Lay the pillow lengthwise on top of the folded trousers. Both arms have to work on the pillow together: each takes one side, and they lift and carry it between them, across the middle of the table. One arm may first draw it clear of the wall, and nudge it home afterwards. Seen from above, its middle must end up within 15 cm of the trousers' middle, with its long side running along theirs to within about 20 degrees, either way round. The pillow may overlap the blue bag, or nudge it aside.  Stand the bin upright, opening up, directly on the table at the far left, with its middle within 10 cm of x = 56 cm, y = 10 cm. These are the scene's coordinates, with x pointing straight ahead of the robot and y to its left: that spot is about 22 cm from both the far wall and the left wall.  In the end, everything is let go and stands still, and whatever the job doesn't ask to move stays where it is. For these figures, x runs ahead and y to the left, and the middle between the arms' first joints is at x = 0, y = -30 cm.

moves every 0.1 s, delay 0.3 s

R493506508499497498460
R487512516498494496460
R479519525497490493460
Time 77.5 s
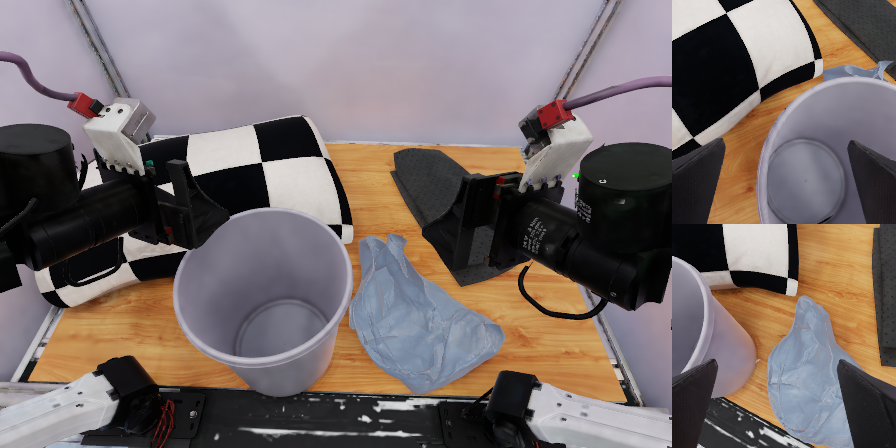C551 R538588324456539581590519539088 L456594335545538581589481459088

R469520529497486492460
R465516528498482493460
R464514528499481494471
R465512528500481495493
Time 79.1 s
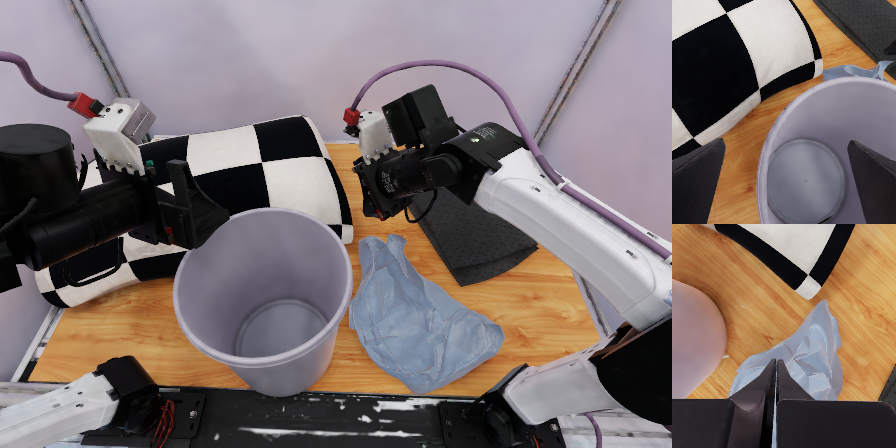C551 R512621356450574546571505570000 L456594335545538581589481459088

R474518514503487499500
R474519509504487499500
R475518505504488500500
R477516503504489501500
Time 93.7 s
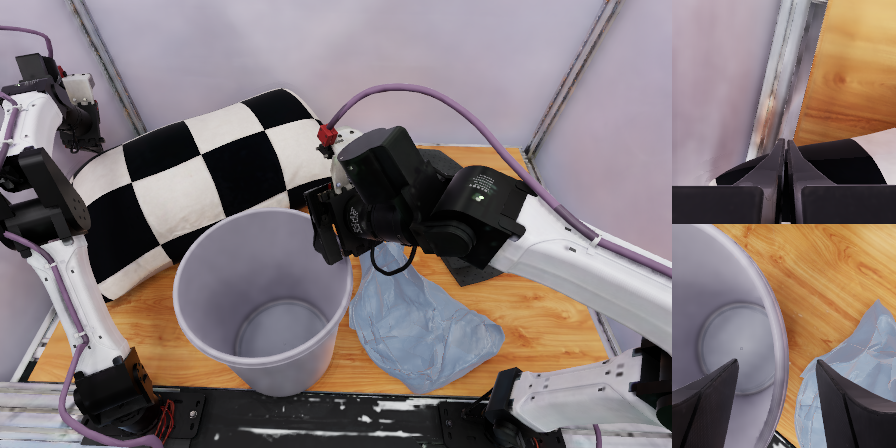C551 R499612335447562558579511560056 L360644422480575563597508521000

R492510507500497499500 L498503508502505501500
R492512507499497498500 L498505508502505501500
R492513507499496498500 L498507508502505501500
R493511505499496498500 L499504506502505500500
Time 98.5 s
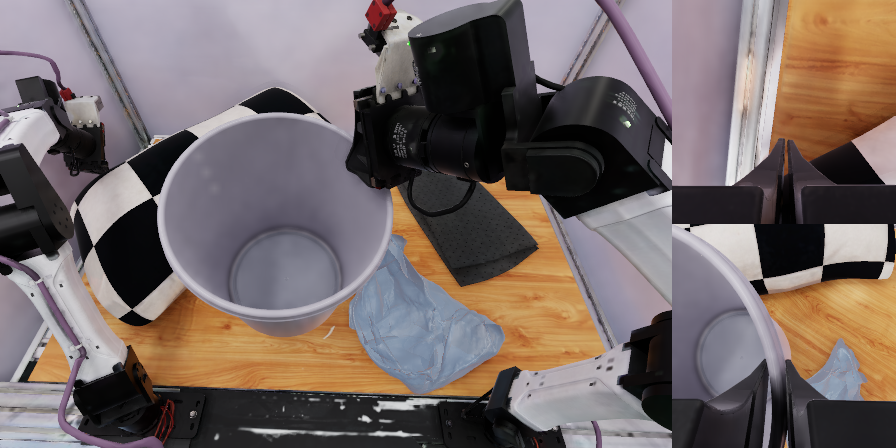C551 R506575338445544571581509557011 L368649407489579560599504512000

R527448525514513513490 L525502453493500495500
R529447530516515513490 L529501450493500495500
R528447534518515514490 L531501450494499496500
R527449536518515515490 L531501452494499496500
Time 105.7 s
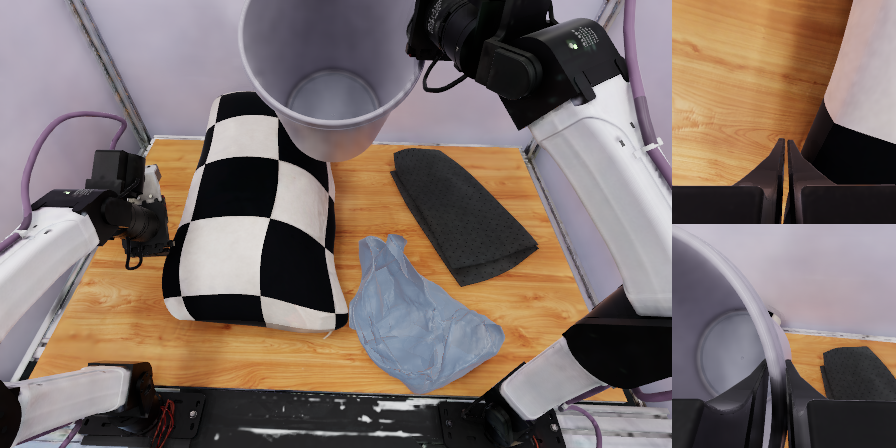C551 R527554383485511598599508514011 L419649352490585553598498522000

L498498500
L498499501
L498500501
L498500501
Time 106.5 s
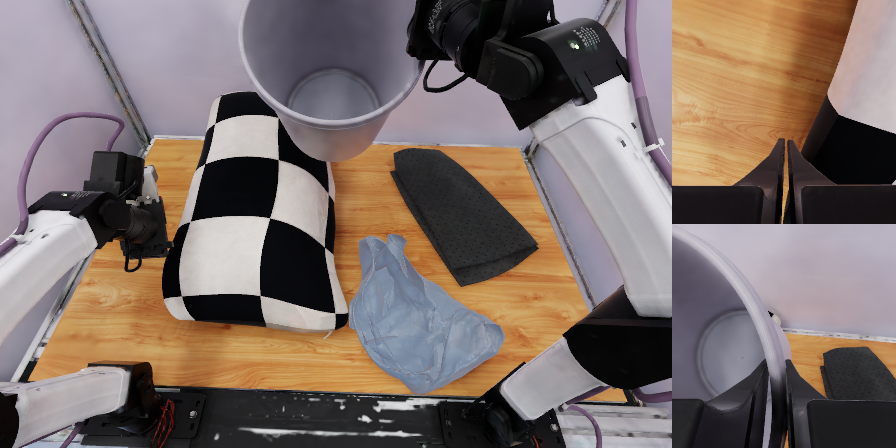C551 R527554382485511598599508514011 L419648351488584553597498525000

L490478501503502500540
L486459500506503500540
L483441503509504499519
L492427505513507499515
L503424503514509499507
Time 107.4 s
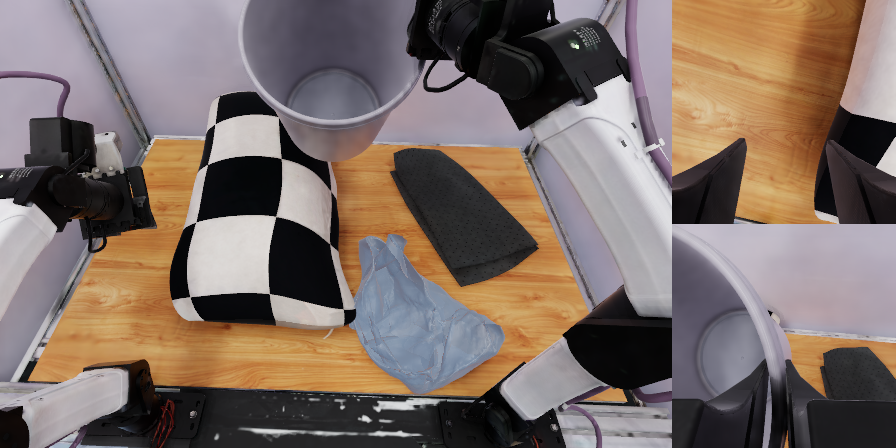C551 R528554382485511598599508514011 L412627353487576563597497524056

L536435503515504499500
L532436504516502499500
L530436506516501499500
L530437507516500499500
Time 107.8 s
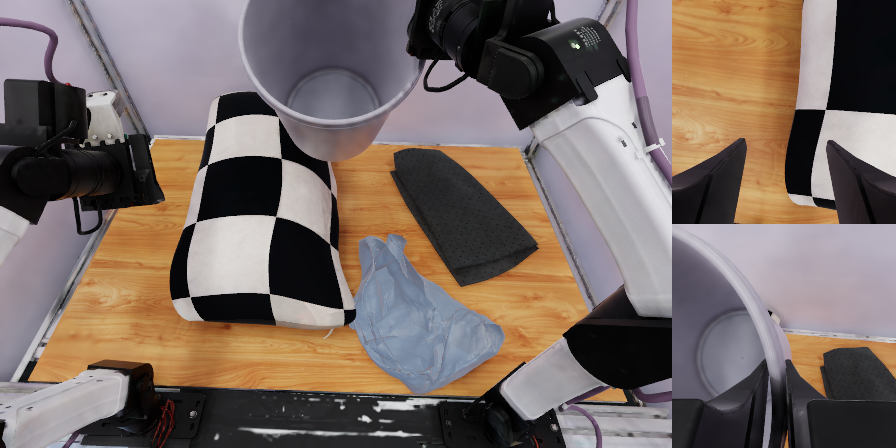C551 R528554382485511598599508514011 L425608353497566575599495509056

L530437507516500500500
L529436507516500500500
L529436507517500500500
L529436508517499499500
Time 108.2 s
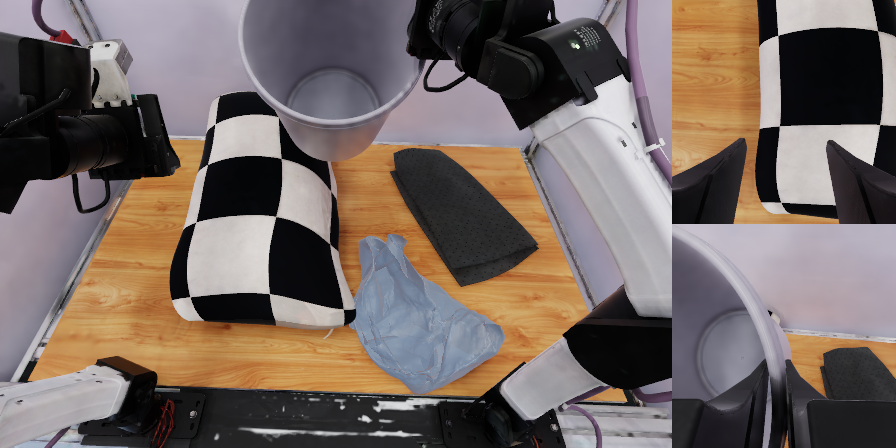C551 R528554382485511598599508514011 L437589354503553585600494500056

L531440508518500499500
L533442509518500499500
L533450510519500500500
L534451512520501499500
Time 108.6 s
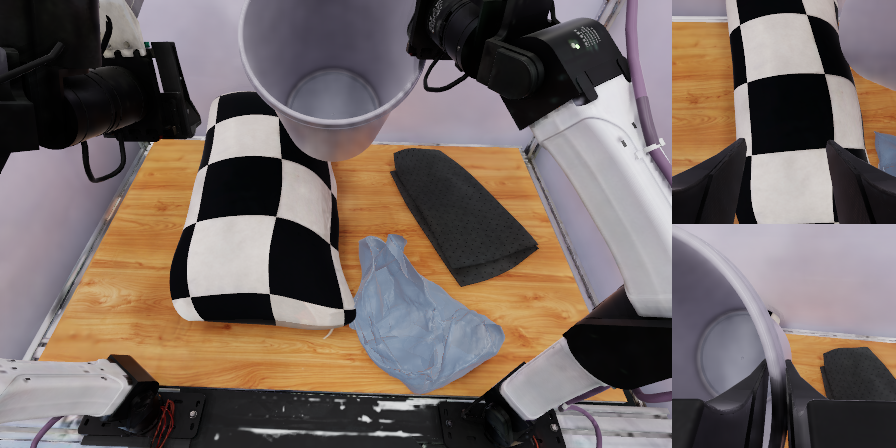C551 R528554382485511598599508514011 L450571356509538592600494493056

L530457513520501499500
L527457513519501498500
L522460511517500497500
L519465509515500497500
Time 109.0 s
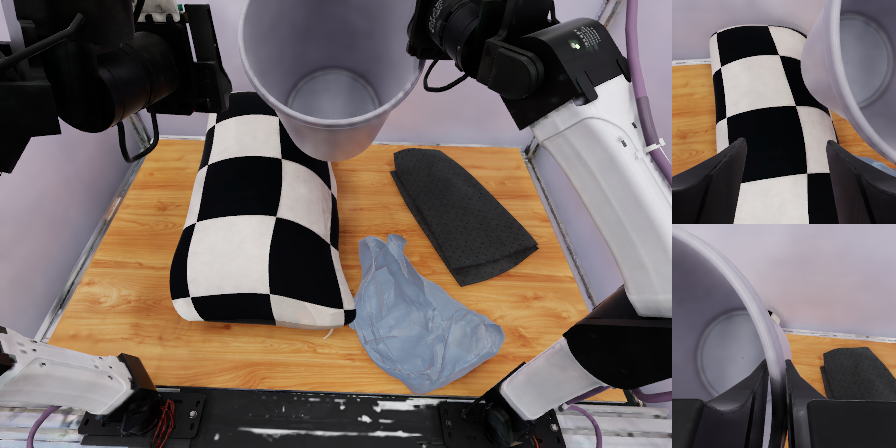C551 R528554382485511598599508514011 L462560358513526596599497487056

L512473507511500497500
L505478504508500496500
L501483503506500497500
L501487502504500497500
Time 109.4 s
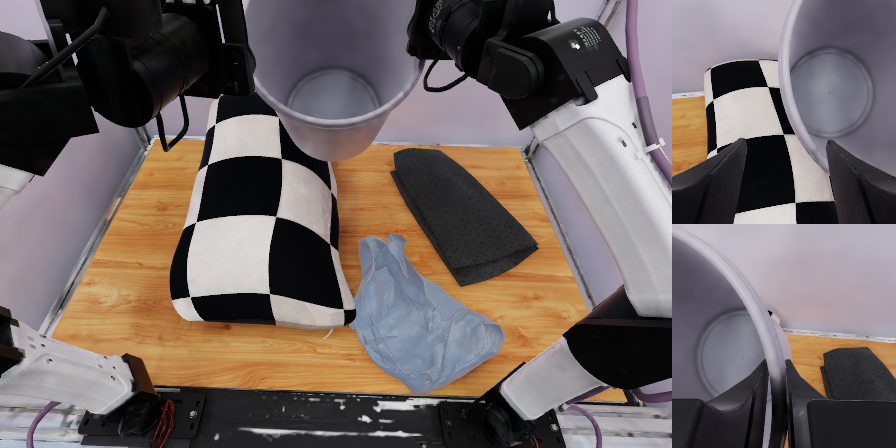C551 R528554382485511598599508514011 L470553360515514598599500485056

L501488502504500498500
L501489502503500498500
L501490501503500498500
L501492501
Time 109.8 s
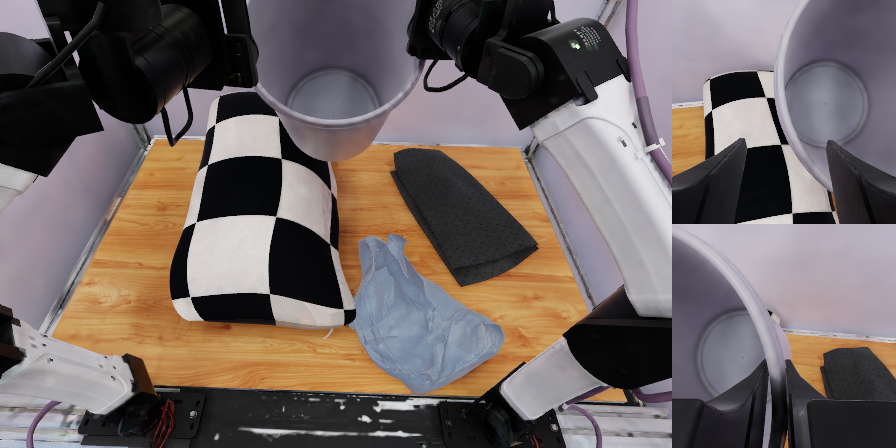C551 R528554382485511598599508514011 L471551361515510598599499485056

L501495500
L500497500
hold
hold
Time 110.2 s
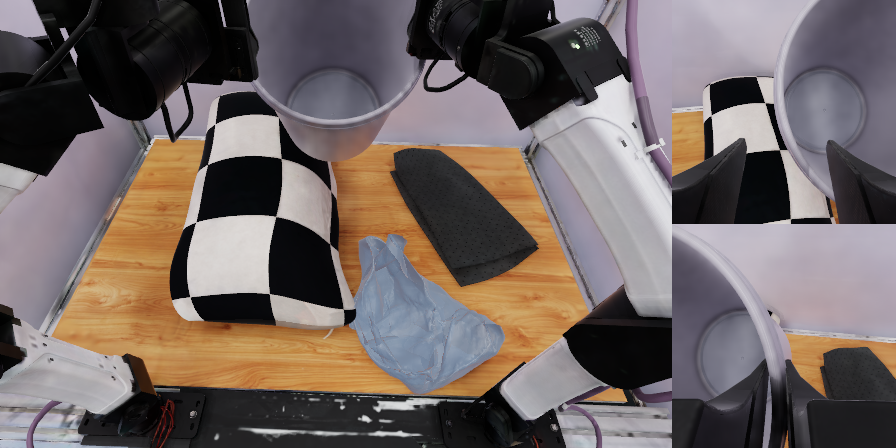C551 R528554382485511598599508514011 L471549361515508599599498485056

hold
hold
hold
L502503512
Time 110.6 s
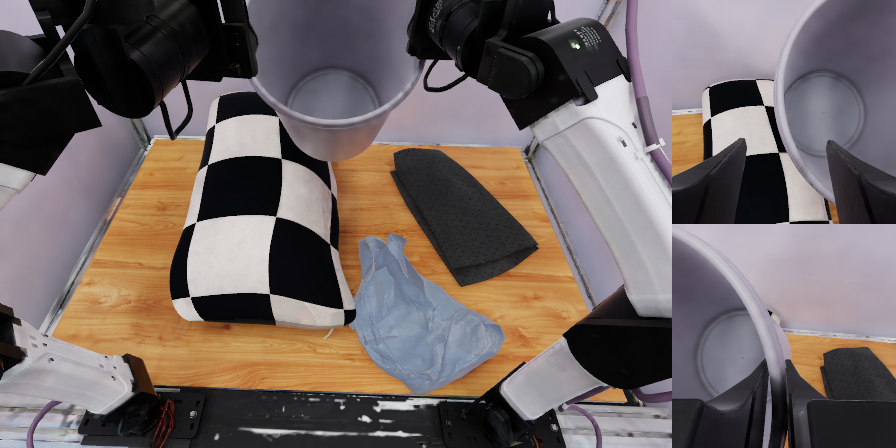C551 R528554382485511598599508514011 L471548361515507599599498485056

L503506524
L506508535
L507508538
L509505531500504500500
L509501524501505499500
L507497519502505498500
L505496516502504498500
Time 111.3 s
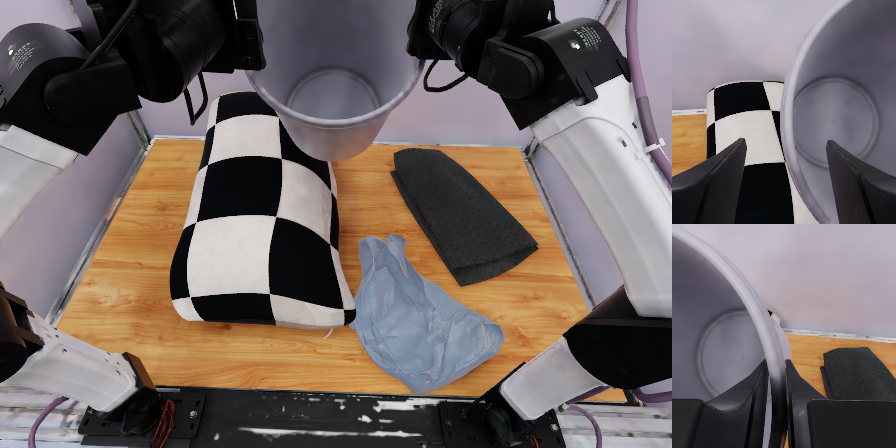C551 R528554382485511598599508514011 L471552371511509599599499489056

L505496514502503498500
L505497511502503498500
L505497509502503499500
L503497509501503499500
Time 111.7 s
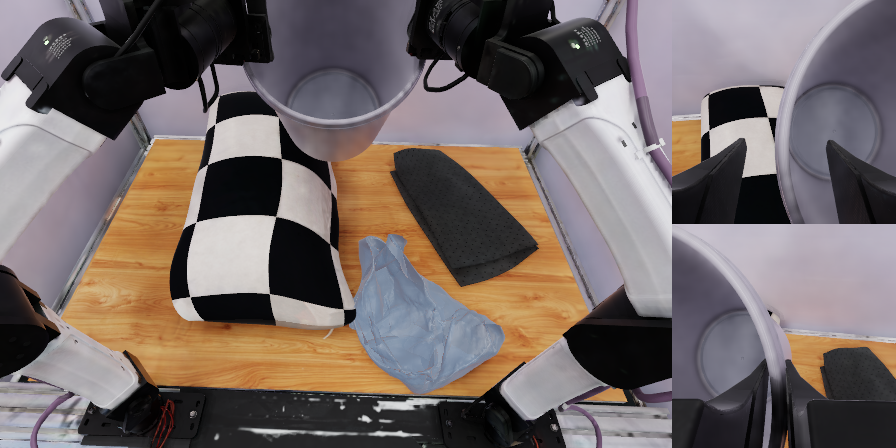C551 R528554382485511598599508514011 L472553378512509599599499488056

L503498510
L503499511
L503500509
L503499505
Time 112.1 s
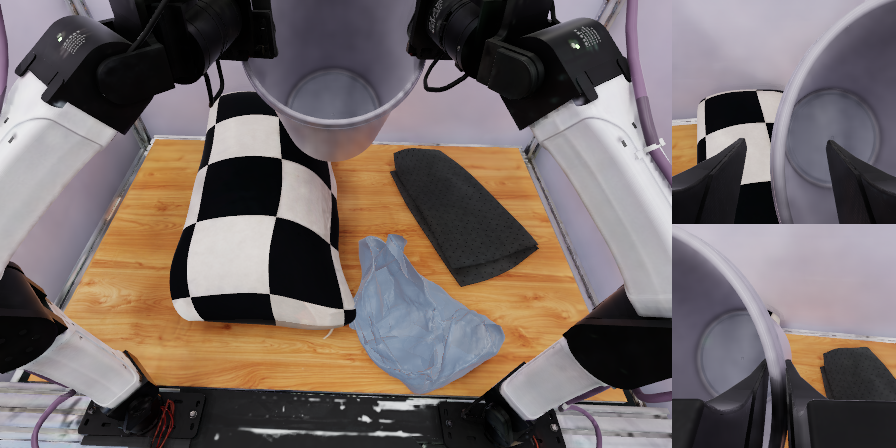C551 R528554382485511598599508514011 L473553380513508599599499487056

L502497502
L501496501
L500496501
L500496501
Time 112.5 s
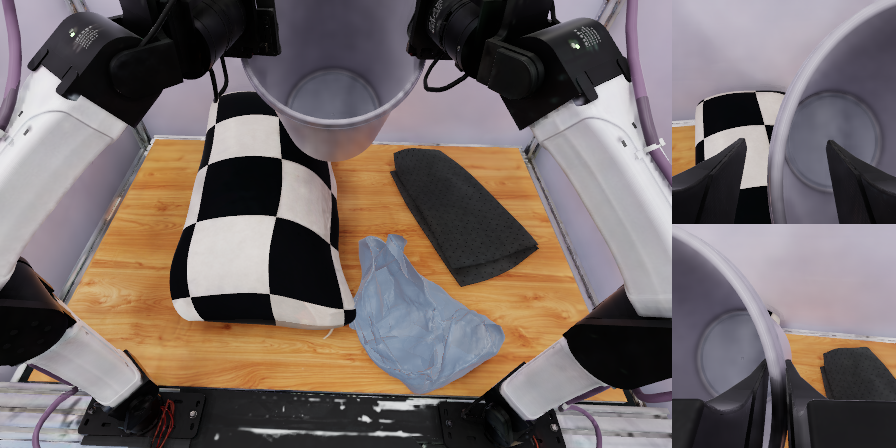C551 R528554382485511598599508514011 L474554383513509599599499487056

L500497500
L500497500
L500498499
hold
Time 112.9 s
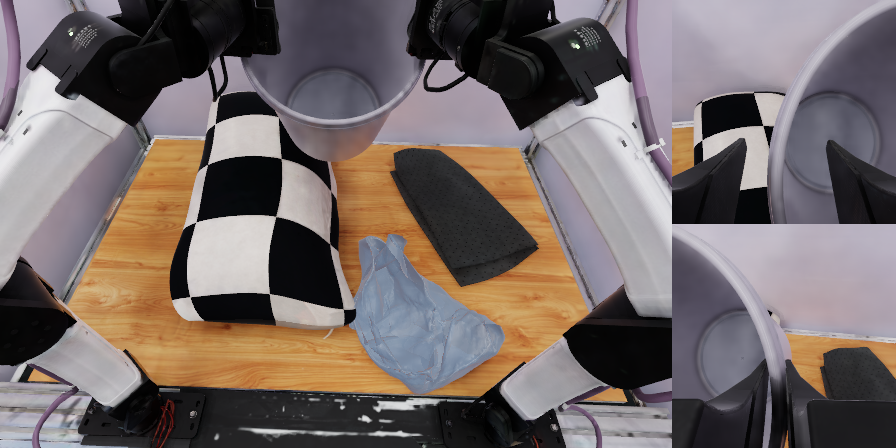C551 R528554382485511598599508514011 L474553383514508599599498486056

hold
hold
hold
hold
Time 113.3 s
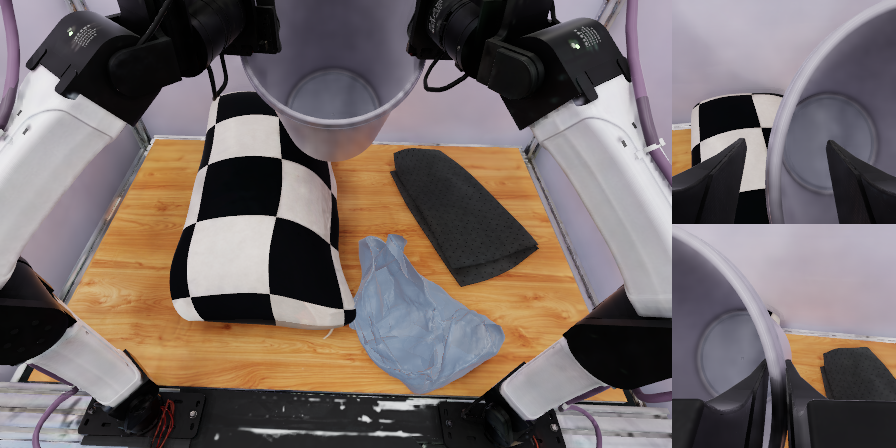C551 R528554382485511598599508514011 L474553383516508598599498484056

L499499499501499500460
L499499499501499500460
L499500499500499500460
L499501499500500500482
L501501499500501499488
L502501498500501498491
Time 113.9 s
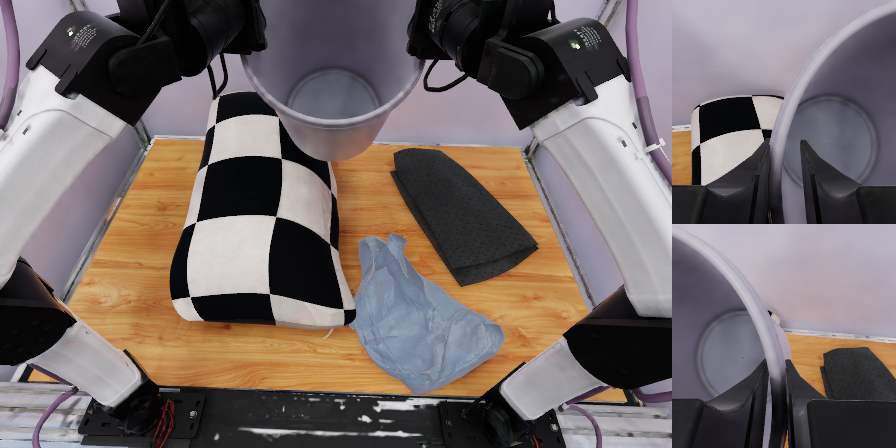C551 R528554382485511598599508514011 L474553383515507599599498485015

L501501499500500498491
L501501499500500499491
hold
hold
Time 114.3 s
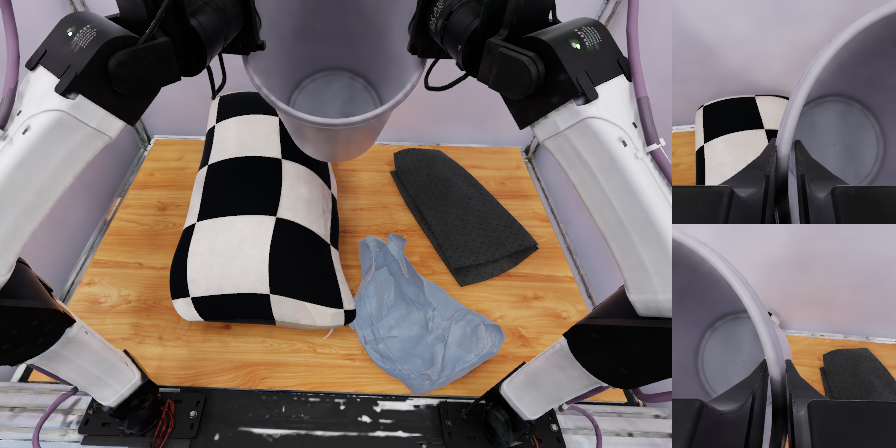C551 R528554383485510598599508514011 L473553383515507599599499485010

hold
hold
R500501500500500500540 L500495499501500498491
R500501500500500500540 L499490498503500496491
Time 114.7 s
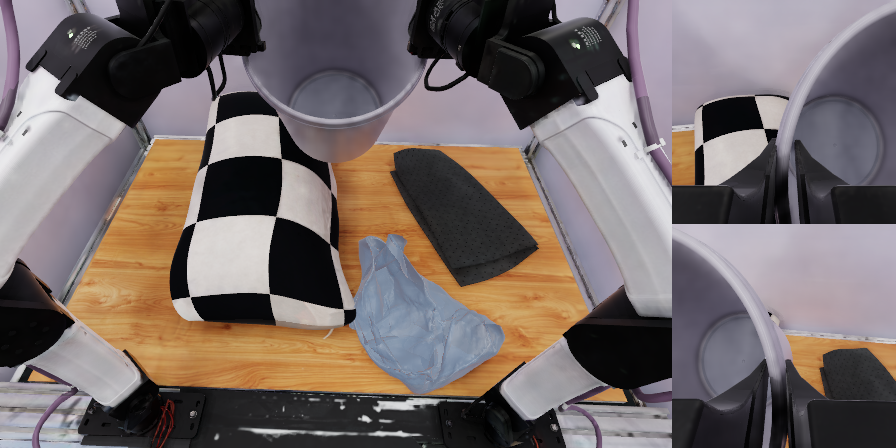C551 R528554383485510598599508514011 L473553383515507599599499485010

R503500489499500499540 L499485498504500495491
R505509479495500495509 L499476498507500492491
R505515470492500492506 L499470498509500490491
R504519468490500491500 L499468498509500490491
R505525472488501489500 L499468498509500490491
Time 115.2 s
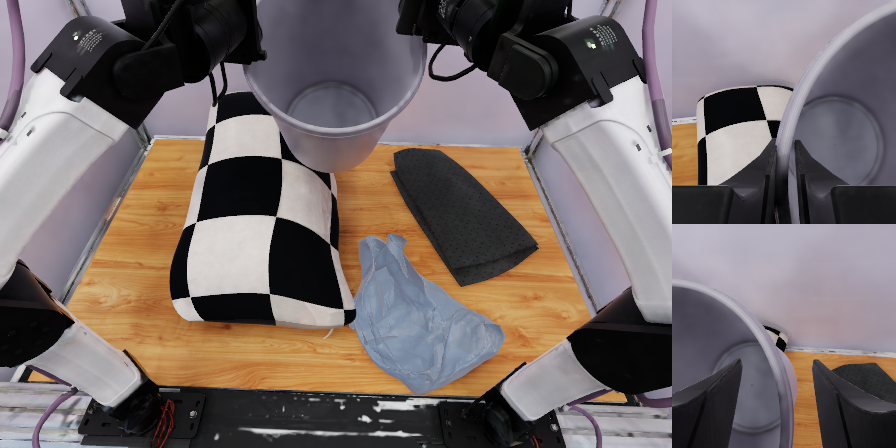C551 R529546381484501599598515515053 L473557383515511598599501485010

R505530479487502488500 L499471498508500491491
R503535485487502487500 L500473498508500492491
R501538490486502487500 L500475499507500492491
R501538493487502487500 L500476499507500493491
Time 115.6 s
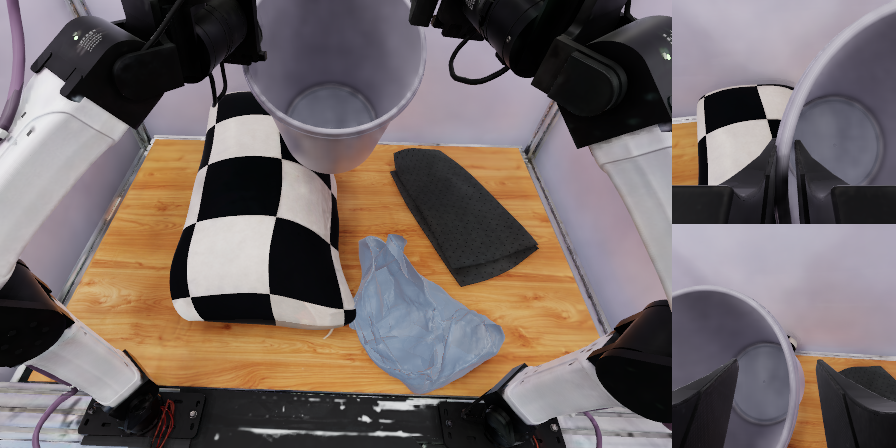C551 R530538369482496598597518518057 L473557383515512598599502485010

R500538496487502487500 L499477499507500493491
R499537497487502486500 L500478499506500493491
R499536497488501486500 L500480500506500494491
R498536497488501487500 L500482500505500495491
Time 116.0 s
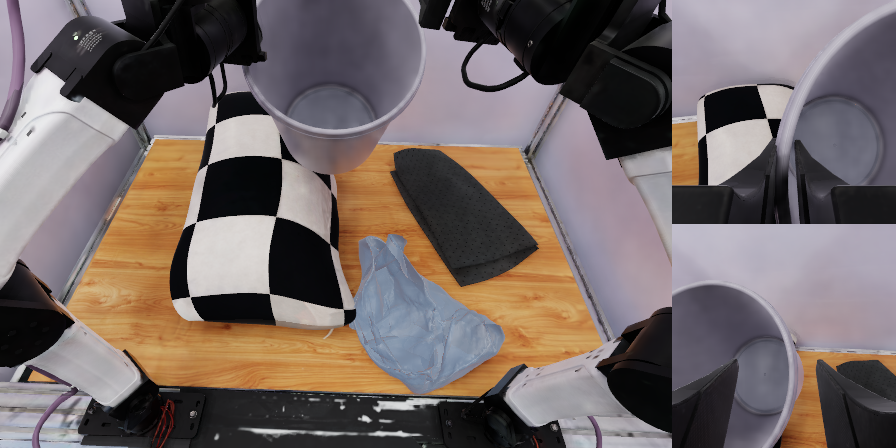C551 R532537364483497599597518517057 L473557383514512598599502485010

R498536497488501487500 L501483500505500495491
R497537498488501486500 L501482501505500495491
R497537501488501486500 L502481501506500494491
R497537504488501486500 L501480501506500494491
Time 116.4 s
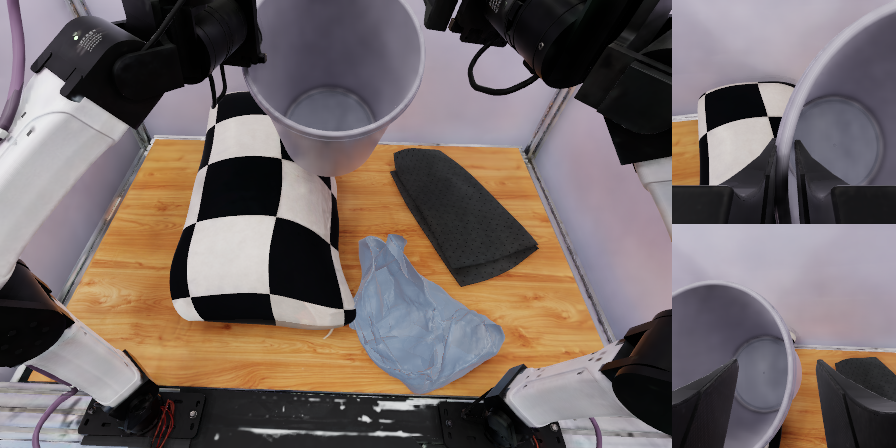C551 R532537362483497599597518517057 L473558383514513598599502485010

R497537505488501486500 L502479501507500494491
R496537505489501487500 L502478502507500494491
R495538506488501487500 L502478502507500494491
R495537506489501487500 L501479502507500494491
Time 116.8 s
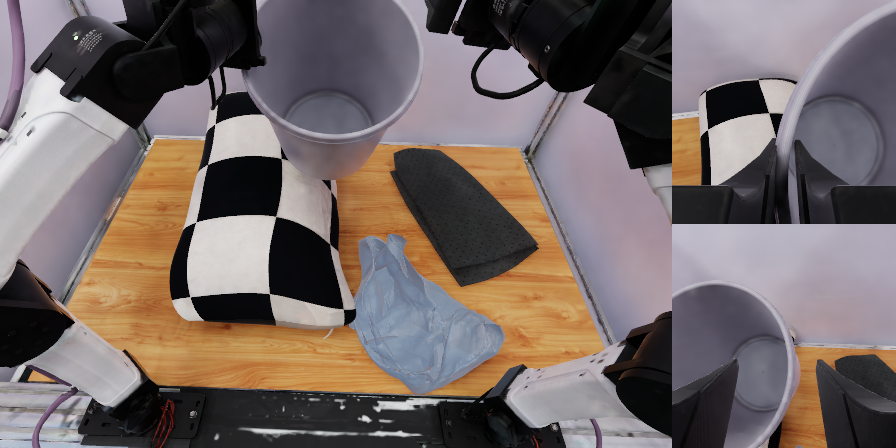C551 R533537360483498599597518517057 L473559383514514598599503485010

R494534506490500488500 L501479502507500494491
R494529506491500490500 L502480501506500494491
R496521504494500492500 L501483500505500495491
R499511501497500495500 L500488500503500497491
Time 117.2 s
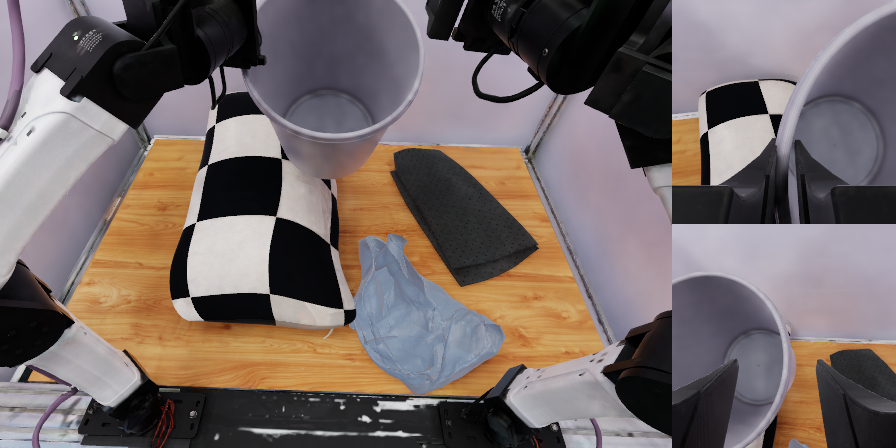C551 R533539360484502599598516515057 L473558383514513598599503485010

R501503499 L500495501
R503497498 L501502501
R503495498 L501506501
R503495498 L501507501
